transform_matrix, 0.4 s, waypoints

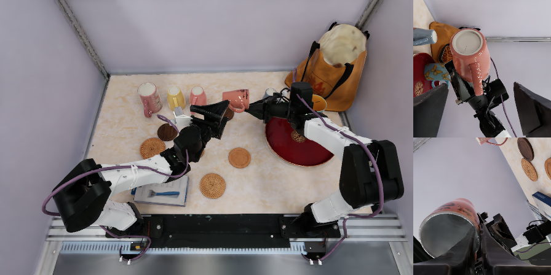R 369 -92 215, 44 85 -30, -55 -1 -83, 7. L 321 -13 260, 93 -37 0, 0 -1 100, 86. Camera -107 17 855, 49 4 -87, 1 -100 -4
right matrix: 0.709 -0.554 0.437 0.369 -0.529 -0.007 0.849 -0.092 -0.467 -0.833 -0.298 0.215; gripper: 0.007
left matrix: 0.368 0.001 0.930 0.321 0.930 -0.007 -0.368 -0.013 0.006 1.000 -0.003 0.260; gripper: 0.086

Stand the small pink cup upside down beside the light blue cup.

right matrix: 0.743 -0.498 0.448 0.372 -0.513 0.007 0.859 -0.092 -0.431 -0.867 -0.250 0.233; gripper: 0.000
left gripper: 0.087
